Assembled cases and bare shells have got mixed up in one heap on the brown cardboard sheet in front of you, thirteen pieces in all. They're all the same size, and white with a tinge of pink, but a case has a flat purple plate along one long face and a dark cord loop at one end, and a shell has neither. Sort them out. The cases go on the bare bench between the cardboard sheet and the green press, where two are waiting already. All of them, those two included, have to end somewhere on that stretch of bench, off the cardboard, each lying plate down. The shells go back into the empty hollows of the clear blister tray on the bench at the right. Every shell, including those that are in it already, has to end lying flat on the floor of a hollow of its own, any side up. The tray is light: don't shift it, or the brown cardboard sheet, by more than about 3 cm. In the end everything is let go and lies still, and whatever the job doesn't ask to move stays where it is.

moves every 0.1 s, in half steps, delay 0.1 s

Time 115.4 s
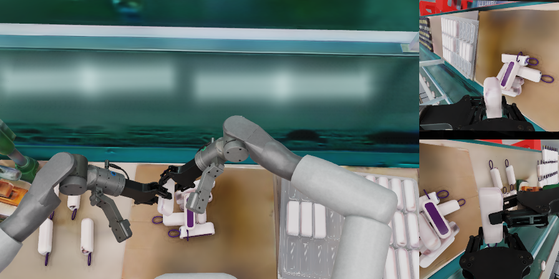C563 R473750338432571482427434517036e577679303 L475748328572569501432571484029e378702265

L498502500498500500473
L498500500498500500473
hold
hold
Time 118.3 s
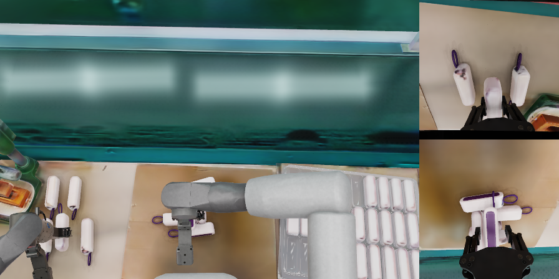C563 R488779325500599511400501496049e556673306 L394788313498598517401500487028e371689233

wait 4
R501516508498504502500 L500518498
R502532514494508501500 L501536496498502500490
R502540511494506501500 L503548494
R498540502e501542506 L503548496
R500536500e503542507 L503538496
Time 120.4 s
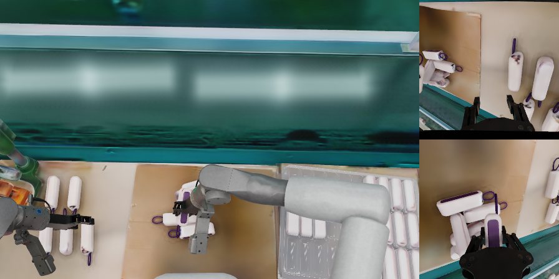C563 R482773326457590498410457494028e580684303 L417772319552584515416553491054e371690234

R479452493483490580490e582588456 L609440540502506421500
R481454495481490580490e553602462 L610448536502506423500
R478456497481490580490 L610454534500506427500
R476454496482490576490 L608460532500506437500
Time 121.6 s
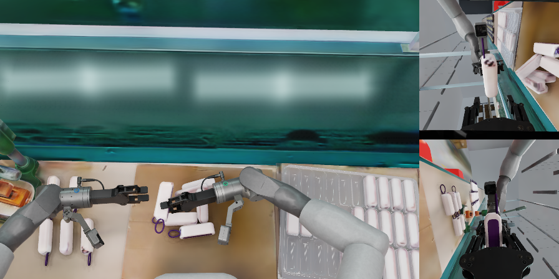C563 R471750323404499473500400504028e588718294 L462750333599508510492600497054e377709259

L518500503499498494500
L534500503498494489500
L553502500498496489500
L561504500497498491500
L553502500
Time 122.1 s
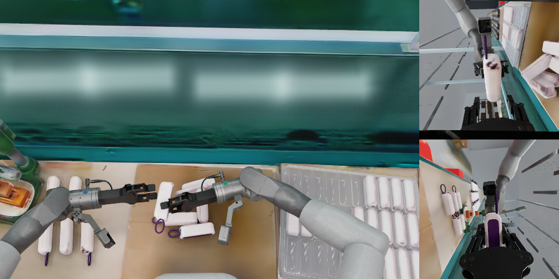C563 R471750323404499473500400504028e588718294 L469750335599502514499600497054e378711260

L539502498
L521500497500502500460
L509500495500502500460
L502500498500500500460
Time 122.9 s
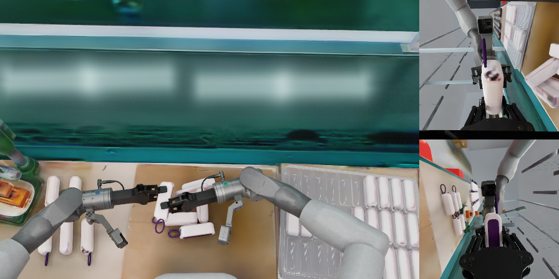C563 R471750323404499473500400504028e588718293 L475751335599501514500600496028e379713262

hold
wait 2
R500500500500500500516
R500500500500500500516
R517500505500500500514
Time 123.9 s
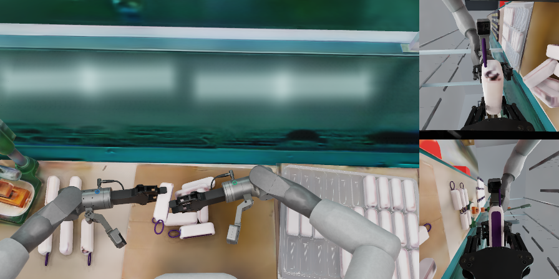C563 R479753325403511477488401501045e595713291 L473752335599505513496600496028e378711261

R559520499532524436500 L398552532502490561490
R546524493533524434500 L384548538506490576490
R537526494537524435500 L387548537507490582490
R530530493536524437500 L391542537511490583490
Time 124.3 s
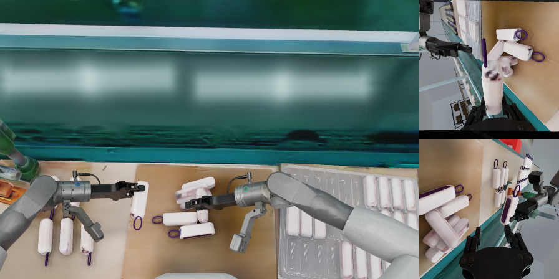C563 R491760327418558503442419486047e608699284 L453764341585549519450587495028e375704257

R523532496536524437500 L395542536511490583490
R514540498538522437500 L395544536511492583490
R507544497538522437500 L395548534509494582490
R502550498536520441500 L400552533509494572490
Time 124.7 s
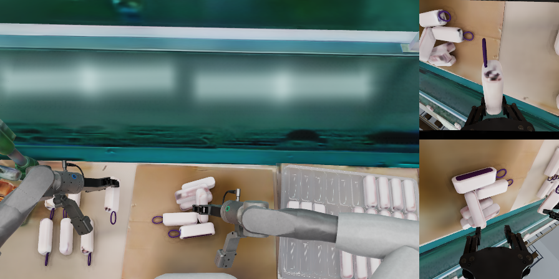C563 R498770330458583538409461485047e602693290 L429775348538588529409541495028e374700256

R496552501533516445500 L406556531510496564490
R497550506522512461500 L430552519505496543490
R493544505514506476500 L458544507500498522490
R499524504506504489500e449488516 L473526504500498510490
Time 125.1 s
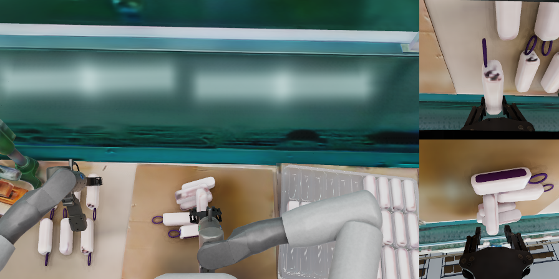C563 R499779332492581558400496492047e579695304 L412785354501594535400503494028e376701261

R496508497e474480508 L490512500
R499496506 L498504500
L496504499
L496504497
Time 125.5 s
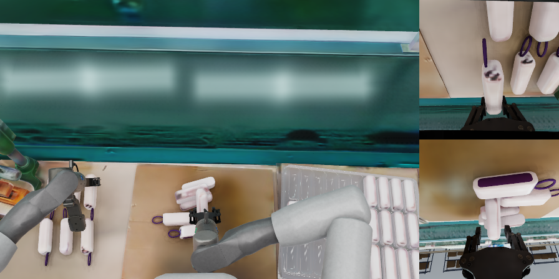C563 R499782332496580559400499494047e573693305 L410787354498594535400501493028e377702262

L496502497
hold
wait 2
R496512512502498498500 L496520501498500502490
R494526523504496499500 L496538501496500501490
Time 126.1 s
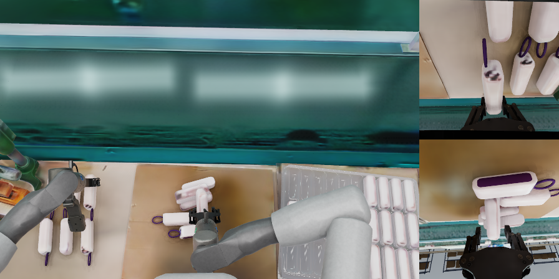C563 R499782333495580560400499493047e573693305 L409788354498594535400500493028e377703262

R496534524e475492506 L500550500494500501490
R501532520e473486506 L500550500
R500522524 L500538500
R501522520 L500528498
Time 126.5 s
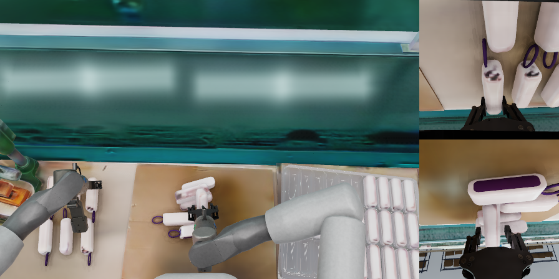C563 R498788337495579561400500492047e569692306 L409797354497595532400499493028e378705265

R500516510500500500460 L502514502500500500519
R502508502500500500460e485486504 L502508500498500500518
R500502498500500500465e483480503 L502480498498500500516
R500500500502498498472 L502452500
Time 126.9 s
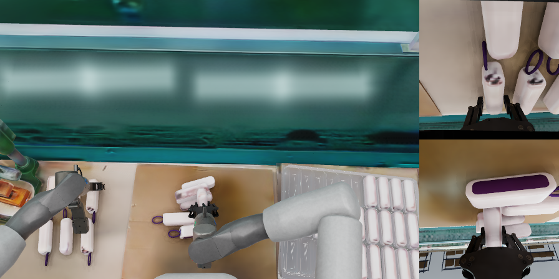C563 R498790339495579561400499492028e568692307 L409799354497595531400499492043e379705265

R500480500500500498472 L529412499494492477510
R502458498500500500472 L554392490487486455510
R526440500496502501490 L579392488482480438507
R553440496490502500490e557428483 L601408478476476425500
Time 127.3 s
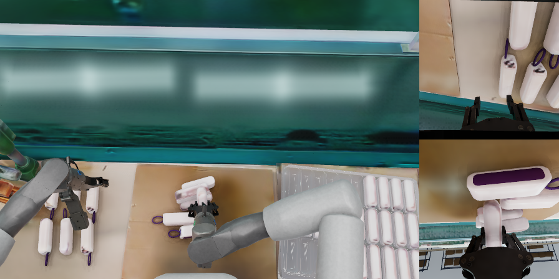C563 R499785339495580560400500492028e570687306 L418783350518596522404522484053e377702263

R590448494482504501490e591426466 L607426475475476427500
R616456494480506501490 L606440472478478434500
R633470493476510500490 L583462475485486453500
R631480489471510501490 L558482477490494474500
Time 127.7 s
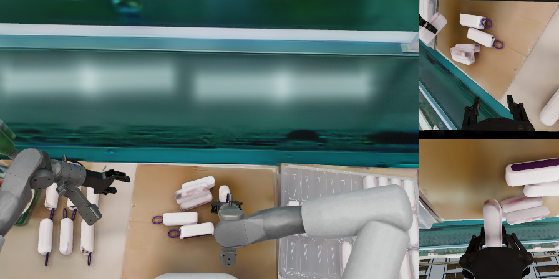C563 R518777336496588548400499494028e588676298 L441768345561578513430561463054e376700261

R633486491469510501490 L532492487496498489500
R633488491469510501490 L511498494
R633490493469512501490
R633494493467512501490e564520431
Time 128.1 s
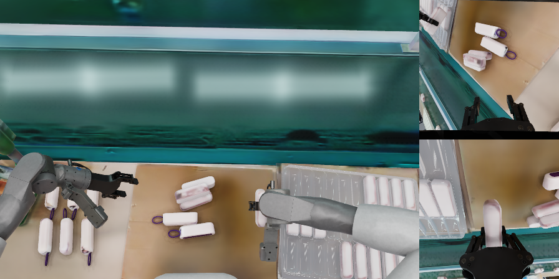C563 R544775332498597526400498499028e607673283 L447766343567574512435565460054e376701260

R633500493467512501490e552530441
R631506491469512503490
R631510491471512501490
R629514490472512500490
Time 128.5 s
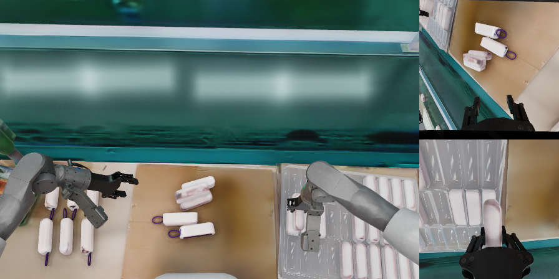C563 R571775330499600502400499505028e617677272 L447766342567574512435565460054e376701260

R623522491476510500490
R617530490480508501490e507532495
R584536491486506502490e504532501
R547538495492506501490
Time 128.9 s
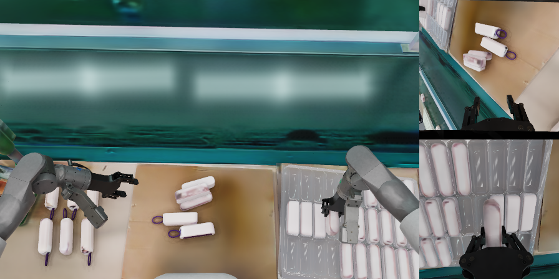C563 R595779328499599486400500510028e619680270 L447766342567574512435565460054e376701260

R516522499
R502508500
R495500503
R496498501
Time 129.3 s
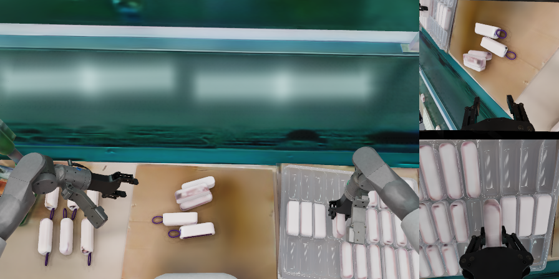C563 R600783327499599483401501512028e618683272 L447766342567574512435565460054e376701260

R496498501
R496500501
R498500502
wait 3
R499514506
R500528512498500502490
R501532506
R502528500
R502526498
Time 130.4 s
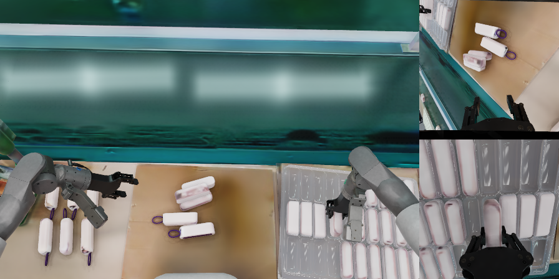C563 R599788329498598482401500512028e617685274 L447766342567574512435565460054e376701260

R502524498
R500514498500502500514
R500506500500502500512
R498478500500502500510e500480498
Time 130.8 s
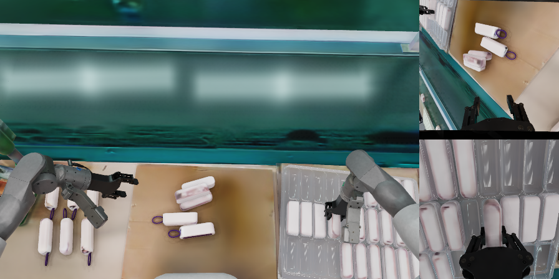C563 R599791328497598482401500512033e616686275 L447766342567574512435565460054e376701260

R496456499500504500500e503468492
R459446502505514497514
R423452498505526497514
R388466492505534497509
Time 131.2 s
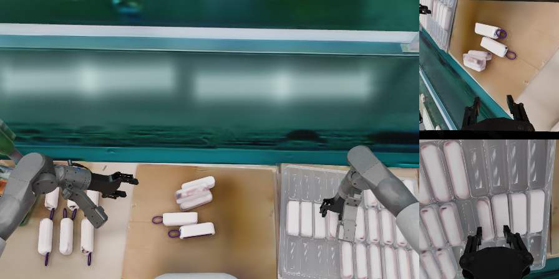C563 R593784328496599484402500522047e616681274 L447766342567574512435565460054e376701260

R373478494505540495500e490492515
R364490486505546495500e484502524
R359498485505550497500
R361502484505550495500
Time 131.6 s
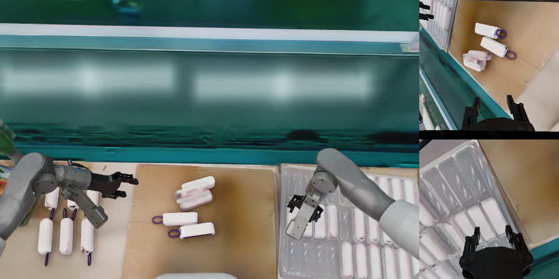C563 R567780328495599490416501554051e613678278 L447766342567574512435565460054e376701260

R362504486505552493500
R360508486505552495500
R360510486505552497500
R360514486505550497500
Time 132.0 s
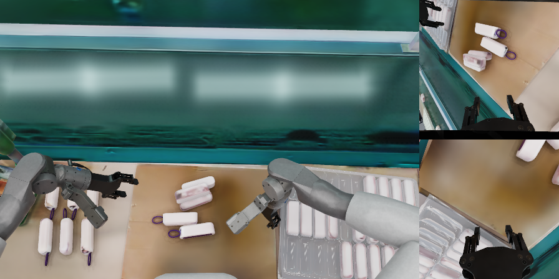C563 R539781326496600496445501583051e602679290 L447766342567574512435565460054e376701260

R360518486505546497500
R364522486503540496500
R368524487502536498500
R398524490502524500500
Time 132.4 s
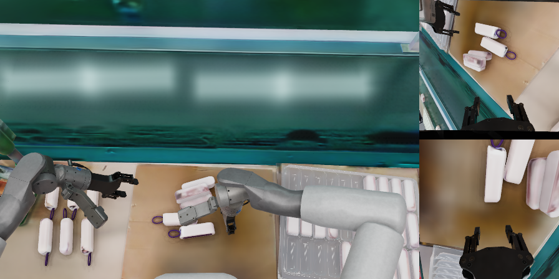C563 R513784325499600501476499597051e585686301 L447766342567574512435565460054e376701260

R429524489500514500500
R468516495498508500500
R486506496
hold
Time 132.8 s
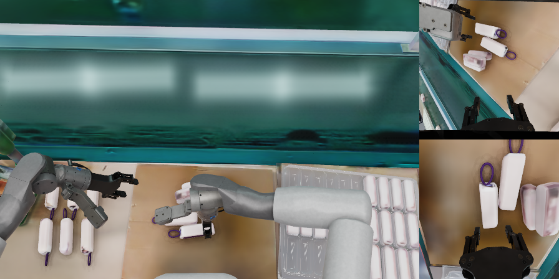C563 R501788323499600501485499599051e574695305 L447766342567574512435565460054e376701260

hold
hold
R503520494
R506538491
R507546493
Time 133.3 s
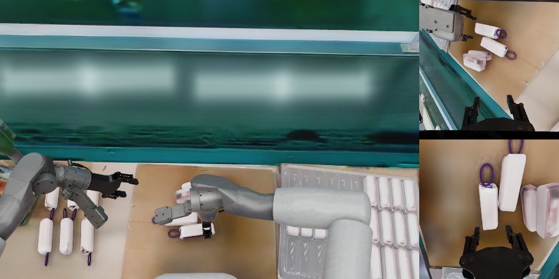C563 R501790323499600501485499599051e574696305 L447766342567574512435565460054e376701260

R504542499498500498500e489512502
R504538501e486506502
R502532502
R502520500500500500460 L503498496
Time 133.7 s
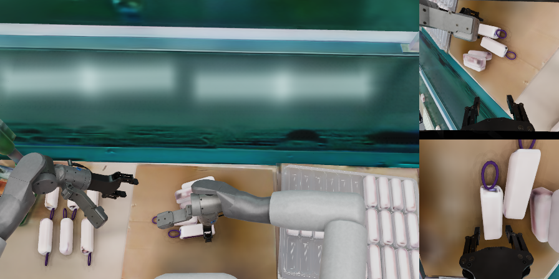C563 R501798322500600500485500599051e573699305 L447766342567574512435565460054e376701260

R500508498500500500460 L507496493502504498500
R502502502502500500460 L514492488505508497500
R502502502502500500465e493484503 L517492484507512497500
R502478500500500500465e497464506 L523488481511516498500
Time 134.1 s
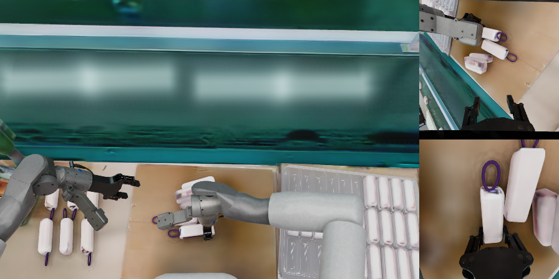C563 R501799322499600500486500599036e573699305 L448766341568573511435567464054e375700260

R504454503500498498465 L526486478512520498500
R492418511514470512490 L530484474515524496500
R483396520526442526490 L532484475517526495500
R473400528531430531490 L535484471517528495500
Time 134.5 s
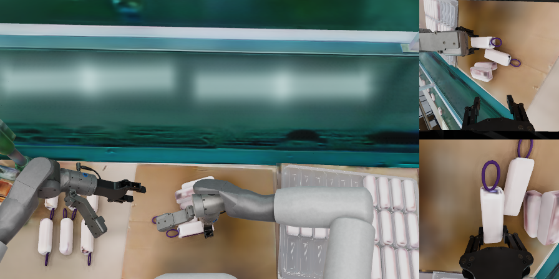C563 R499788323493600505470493595036e576690305 L454763336571570508432571481054e375701259

R462416536533428534490 L535484471517528495500
R451438541533428534490 L535486473515526494500
R444450548535430536490 L534488475513522494500
R437468553530434537490 L530492478511516496500
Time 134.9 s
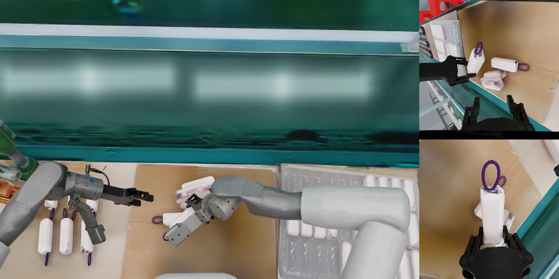C563 R489772330462591517431460561036e585679301 L460761331574568502432574503054e375702259

R434476560529438537490 L527494482509512497500
R443490552520456529490 L520496489504508499500
R453498539513472520490e480536513 L517498495
R473500520506486511490e489526508 L511500498
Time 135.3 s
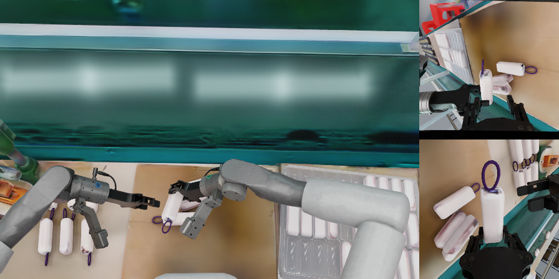C563 R477768340437577513426436520036e585682301 L464760328575566500434574511054e376702259

R487498504499498506490 L506500499
R494494499
R494494499
R494494499
R494494499
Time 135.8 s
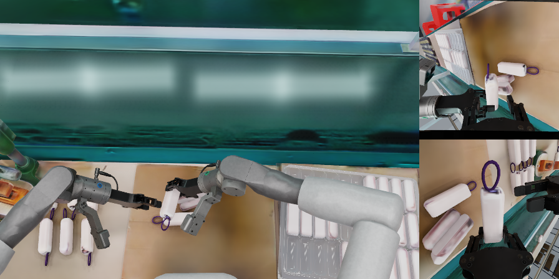C563 R475769342435575512427434516036e584685302 L465760327575566500434574511054e376703259

R496496499
hold
hold
hold
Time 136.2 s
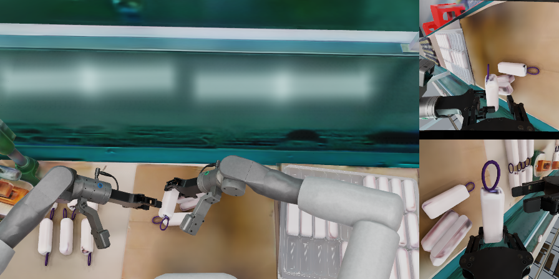C563 R475768342434574511427433517036e584685302 L465760327575566500434574511054e376703260

L510508502
L522516502
L533528497
L539534496
L533528495
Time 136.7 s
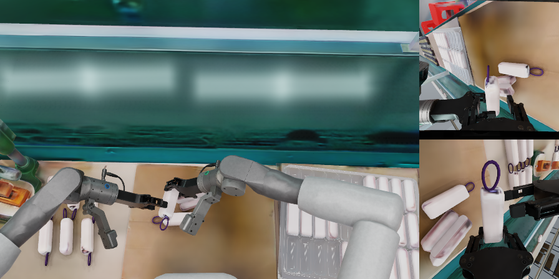C563 R475768342434574511428433517036e584685302 L470764328575566501434574512054e377705262

L525522496
L512512498500500500460
L505504497500500500460
L500500498500500500460
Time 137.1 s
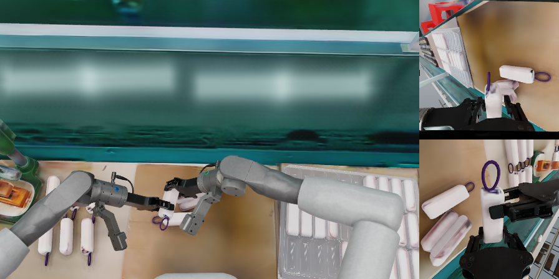C563 R475768342434574511428433517036e584685302 L474768328575566500434574512036e378707264

L500500498500500500473
L498500498500500500473
L498500498500500500473
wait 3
R500500500500500500515
R500500500500500500515
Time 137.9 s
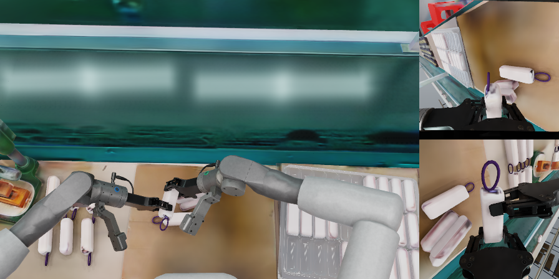C563 R475768342434574511428433517036e584685302 L474768328575566501434574512028e378707264

R514486498500500500513
R527472496
R528472488505490497500 L479508507501498506490
R523482481509480493500 L457514513502496514490
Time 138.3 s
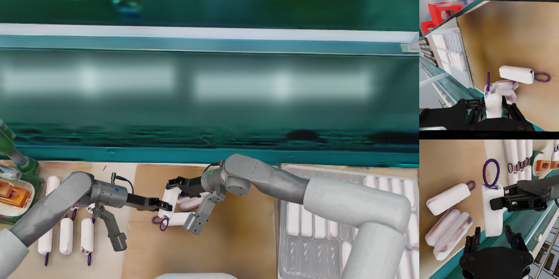C563 R478765341434575511427433516049e587683300 L473768327574567500434574512028e378706264

R513502480516470490500 L419526527502488537490
R507516481518464487500 L393534537506482554490
R500526476525450484500 L380536542510480566490
R498530477531438481500 L376538541509478572490
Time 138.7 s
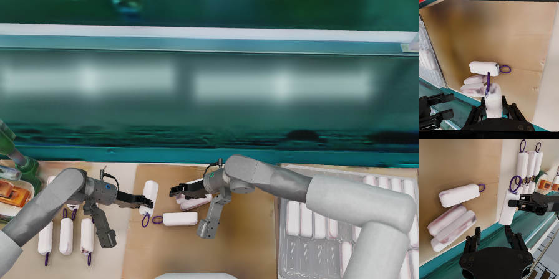C563 R481766337439579505421439489049e586680300 L455775333550586508413550505028e377703263

R496534477534432479500 L384540538508482566490
R493534479534430479500e459508516 L395542536507484558490
R493534481533428481500e461514514 L423540526504490539490
R489534480533428485500 L453536517503494521490
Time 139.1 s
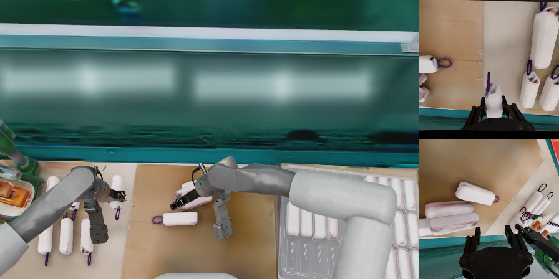C563 R481773333451587498433461437049e578679303 L431784340506598517400507495028e378702266

R491538482533428485500 L478520509501496508490
R495540483533428485500 L494508501
R494542485530430487500
R494544487528434488500
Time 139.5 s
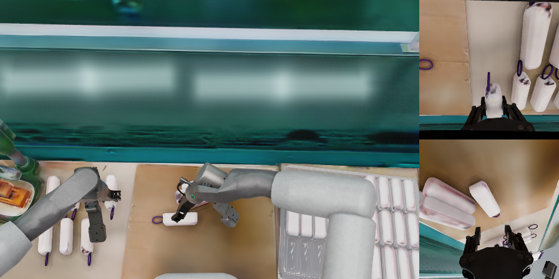C563 R480781330461592497474486405049e569679306 L427788341499599517400501493028e379703268

R495540491520454491500
R495534495511472496500
R498520500506486499500e493516503
R501508496e504514503 Le499488504
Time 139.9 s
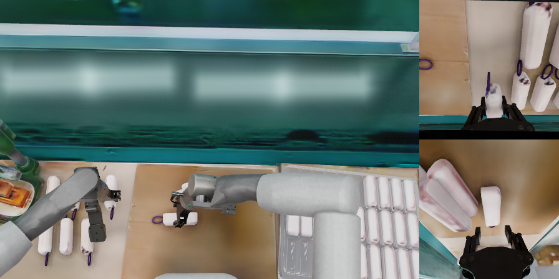C563 R479788329466594499503500400049e562679306 L427788341499599517400501492028e379703268

R499502496 Le499488504
hold
hold
hold
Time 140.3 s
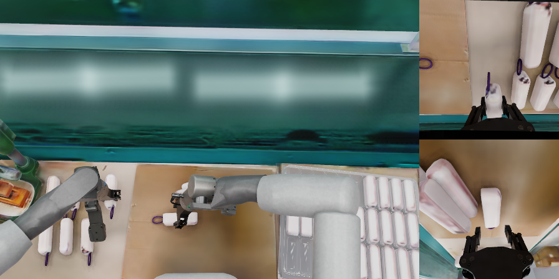C563 R479788329466594499504500400049e562680307 L427788341499599517400500493028e379702268

hold
hold
hold
hold
